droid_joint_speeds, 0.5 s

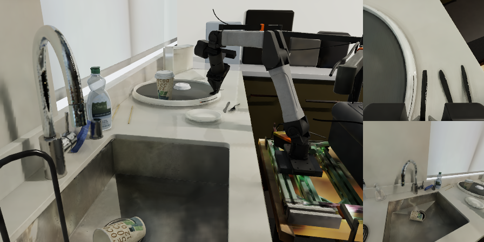R joints -33 116 114 -77 33 78, 321 -277 75, -16 -55 -82, -91 39 -9, 11. Camera 280 972 403, 15 -92 -36, -99 -16 1

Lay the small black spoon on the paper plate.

[0.23, -0.38, -0.50, 0.37, -0.14, -0.50, 0.94]
